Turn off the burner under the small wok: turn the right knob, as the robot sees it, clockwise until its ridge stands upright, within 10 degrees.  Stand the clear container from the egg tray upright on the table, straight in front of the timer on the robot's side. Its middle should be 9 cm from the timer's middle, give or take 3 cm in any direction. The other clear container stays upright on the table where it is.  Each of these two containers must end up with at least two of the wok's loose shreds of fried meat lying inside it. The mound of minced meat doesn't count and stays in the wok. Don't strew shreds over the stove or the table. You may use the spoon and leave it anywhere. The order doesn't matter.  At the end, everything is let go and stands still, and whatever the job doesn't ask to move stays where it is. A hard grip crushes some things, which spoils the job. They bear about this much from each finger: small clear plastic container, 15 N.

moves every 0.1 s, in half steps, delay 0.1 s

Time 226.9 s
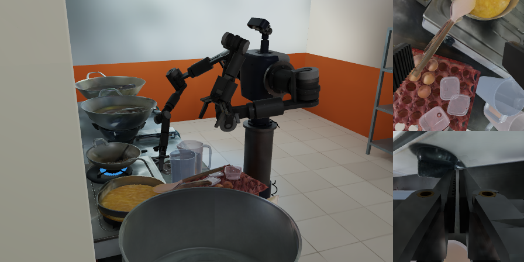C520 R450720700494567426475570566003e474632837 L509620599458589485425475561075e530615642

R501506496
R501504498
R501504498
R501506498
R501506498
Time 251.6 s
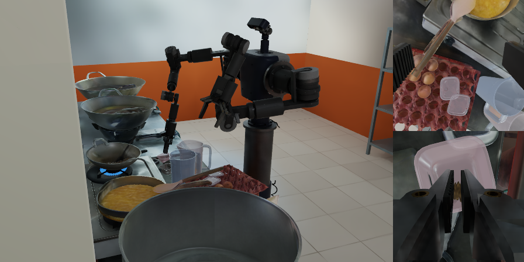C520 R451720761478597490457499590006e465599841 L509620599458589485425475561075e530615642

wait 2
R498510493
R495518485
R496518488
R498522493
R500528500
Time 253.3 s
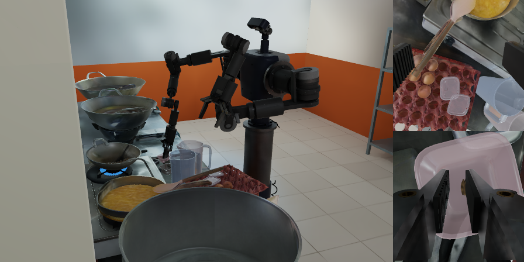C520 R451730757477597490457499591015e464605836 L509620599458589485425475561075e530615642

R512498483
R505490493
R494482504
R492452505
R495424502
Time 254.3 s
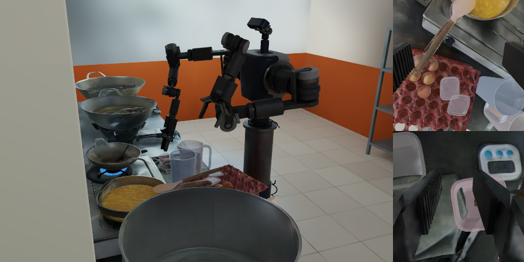C520 R450708745474594478441502581029e464594837 L509620599458589485425475561075e530615642

R484430428489470513500
R481432423487470512500
R481432417487470512500
R479430416487470512500
R481430412487470512500
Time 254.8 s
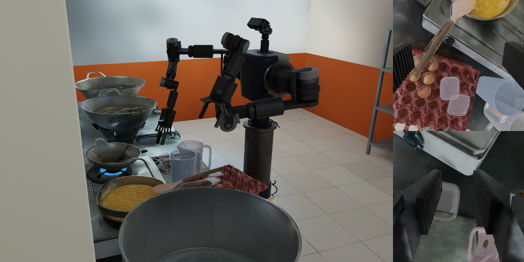C520 R447691725473588460420503559029e463586835 L509620599458589485425475561075e530615642

R488462451493484508500
R496490488
hold
hold
R495496490e499504496
R475484463496496505500e496516482
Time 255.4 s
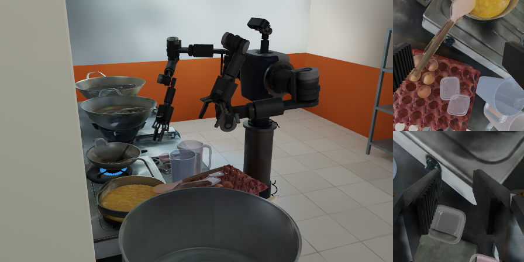C520 R444683716474584453414501551029e463585832 L509620599458589485425475561075e530615642

R452466427493492512500e495530466
R432452401489492517500e494546447
R421444384488492517500e496558435
R411444383489492517500e500568423
R411456393491496514500e507574417
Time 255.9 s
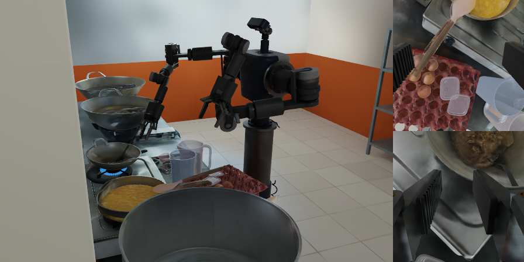C520 R426671693465576445411491544029e462595821 L509620599458589485425475561075e530615642

R414474409494500506500e514580414
R422502429e522580415
R437538450498502493500e530580417
R460566470500502487500e534574425
R484592486504500482500e537566433
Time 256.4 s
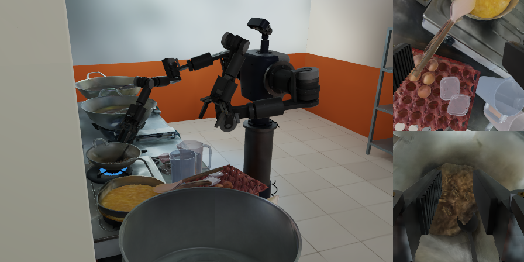C520 R403670676462573443410487543029e467614800 L509620599458589485425475561075e530615642

R507604492505498481500e537558439
R523596496503498480500e532546452
R528584499504498482500e526534463
R522552497502500488500e517518476
R512520496e508508490
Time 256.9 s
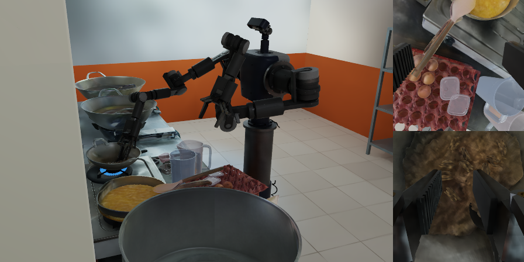C520 R405692675474580446409498541029e475626787 L509620599458589485425475561075e530615642

R503504499
hold
hold
hold
R497498497
R493496495
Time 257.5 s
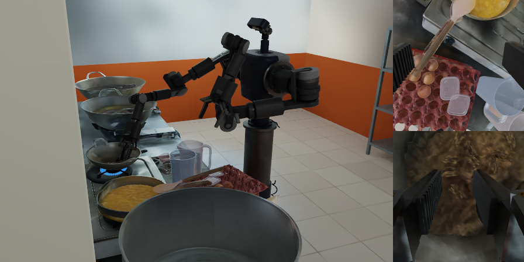C520 R405694675476581446409500541029e475627786 L509620599458589485425475561075e530615642

R498506495
R501518498
R502518501
R502512501
R503508499500500500495
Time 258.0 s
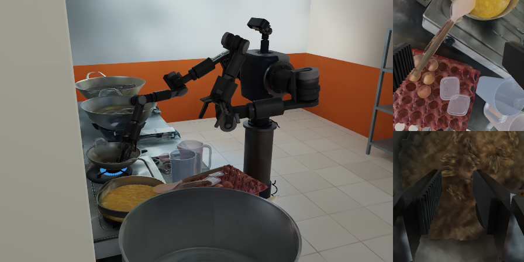C520 R404696674475580446409500541029e476627784 L509620599458589485425475561075e530615642

R500504500500500500495
R500502500500500500495
R502502501500500500495
R502502501500500500495
R499502502502498501495
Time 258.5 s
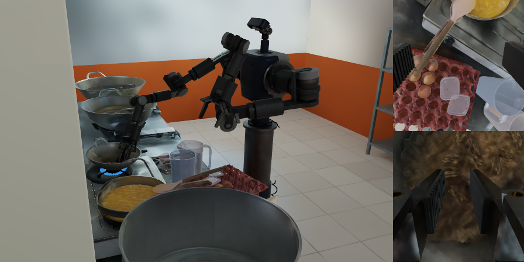C520 R405696674475580446409500541022e476627784 L509620599458589485425475561075e530615642

R499502502502498501495
R500500500500500500495
R500500500500500500495
R500502500500500500495
R500500500500500500495
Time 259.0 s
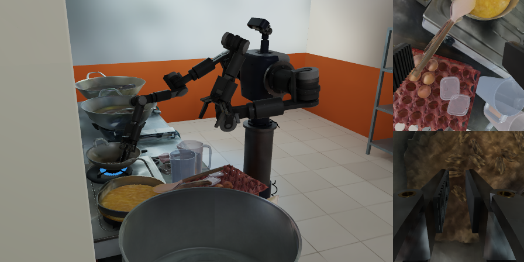C520 R405696673475580446408499540014e476627784 L509620599458589485425475561075e530615642

R500500500500500500495
R500500500500500500495
R500500500500500500495
R500500500500500500495
R500500500500500500508
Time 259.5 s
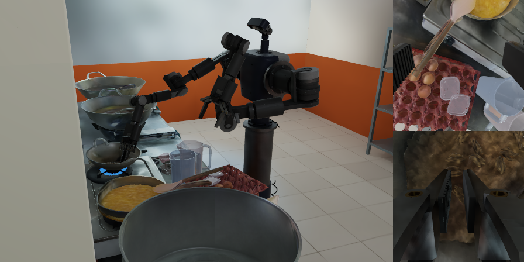C520 R405696673475580446408499540011e476627784 L509620599458589485425475561075e530615642

R497486503
R496472505
R513456517
R534444529
R537436539
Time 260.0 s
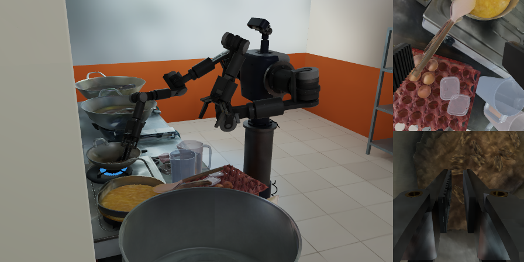C520 R408690676476581446409500541011e475627788 L509620599458589485425475561075e530615642

R535430538
R534428542
R536426543
R539428544
R539430544
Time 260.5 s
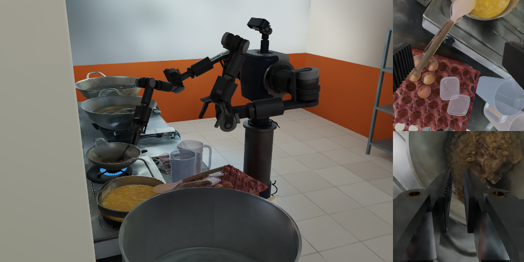C520 R419673687476581447409500540011e470627804 L509620599458589485425475561075e530615642

R542428547
R542426547
R546426549
R550428550
R527456531
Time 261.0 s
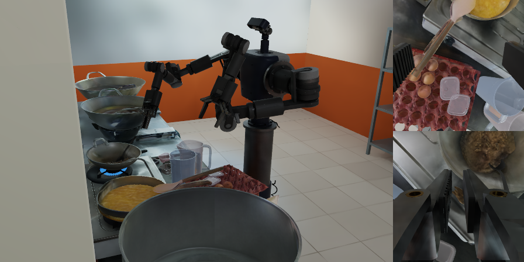C520 R433655699477581447409500540010e467622815 L509620599458589485425475561075e530615642

R501486509
hold
hold
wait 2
R499544527505500498500e505514521
R502656601521500495500e521548578
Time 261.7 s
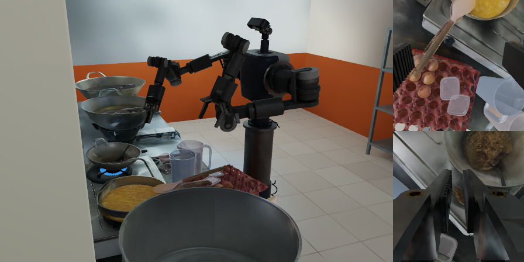C520 R435652702476581447408499540010e467621820 L509620599458589485425475561075e530615642

R529772689538498488500e546574638
R530692641528498489500e535550598
R558690663529496485500e545540604
R593722708534492483500e562538629
R568648646524496487500e543522586
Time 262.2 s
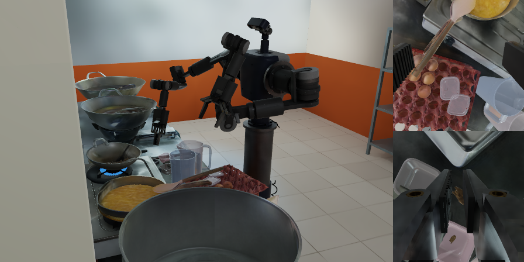C520 R444703740486594468407498536010e475632843 L509620599458589485425475561075e530615642

R545576587513498492500e525508547
R524536540506498496500e513504522
R510516519
R501504503
hold
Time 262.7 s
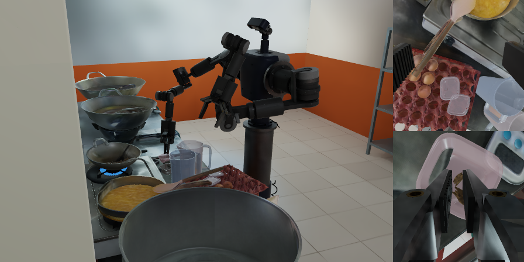C520 R453721758492597478406500534010e482636856 L509620599458589485425475561075e530615642

hold
R500512500
R500524500
R499528502
R499530502
R500530500
R502522501
